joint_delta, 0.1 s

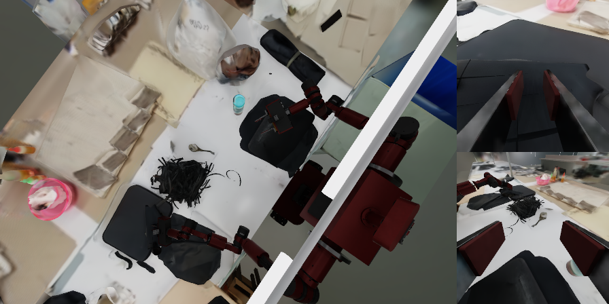R joints 138 -77 -99 -100 64 87 -23, 511 -117 330, 45 78 -43, 87 -50 0, 66. L joints -116 -80 82 -70 23 49 -36, 693 755 91, 65 49 -58, 61 -79 0, 24. Camera 551 125 1290, 2 -4 -100, -82 -57 0

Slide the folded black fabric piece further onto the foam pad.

R500500500500500500500501 L500500501505501497499499
